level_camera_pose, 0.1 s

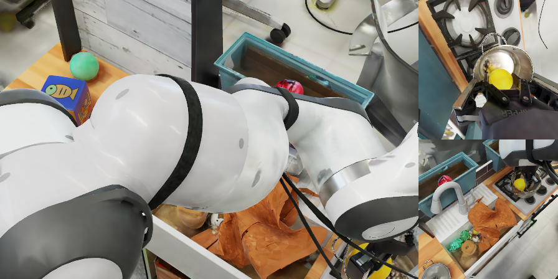R 264 879 393, 0 100 0, -80 0 -60, 70. Camera 941, 0 81 59, 100 0 0
R566720348500600500420500440070

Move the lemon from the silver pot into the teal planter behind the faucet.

R565720348500600500420500441070
